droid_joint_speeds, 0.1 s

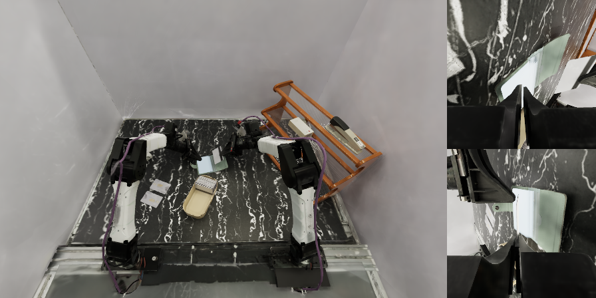R joints 17 126 85 -5 -44 38, 442 -30 77, 27 81 -53, 11 -57 -81, 1. L joints -10 136 95 -25 46 -32, 453 90 24, 17 -75 -64, 14 -62 77, 0. Camera -110 -20 812, 62 -2 -79, -1 -100 1

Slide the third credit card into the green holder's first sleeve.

[0.04, 0.06, 0.03, 0.03, -0.01, 0.00, 1.00, 0.01, 0.01, 0.03, -0.02, 0.01, 0.02, 1.00]
